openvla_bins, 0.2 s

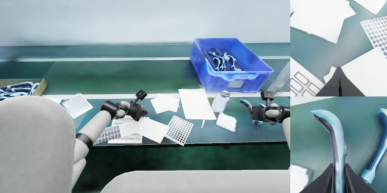R 568 89 752, 15 8 99, 98 15 -16, 19. L 5 89 767, 69 22 69, 57 42 -71, 0. Base. Camera 652, -1 -72 -70

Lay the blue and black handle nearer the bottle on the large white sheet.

129 128 127 128 129 128 32 128 128 128 128 128 128 0 128 128 128
